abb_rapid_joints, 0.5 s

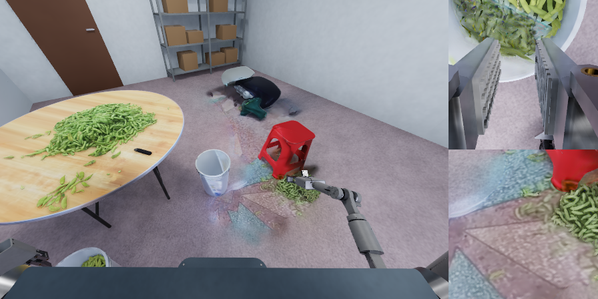R joints -98 96 111 -98 26 45 -13, 596 -425 625, 72 2 -69, 1 -100 -2, 81. L joints 106 85 -117 -97 -31 92 -37, 158 696 621, -3 -3 -100, 77 -64 -1, 20. Torso joints 15. Base. Camera 60 1 1371, 72 -1 -70, 0 -100 1
T_ROB_R: MoveAbsJ [-98.2,96.5,111.2,-97.6,26.3,45.0,-13.2], vmax, fine, tool0;
T_ROB_R: g_MoveTo 80.6;
T_ROB_L: MoveAbsJ [106.3,85.1,-117.5,-97.5,-31.2,91.6,-36.6], vmax, fine, tool0;
T_ROB_L: g_MoveTo 20.1;
Set_torso [14.8];
Set_base [0.0,0.0,0.0];

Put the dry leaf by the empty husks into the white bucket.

T_ROB_L: MoveAbsJ [104.3,69.4,-124.7,-105.4,-50.7,113.0,-42.7], vmax, fine, tool0;
T_ROB_L: g_MoveTo 22.3;
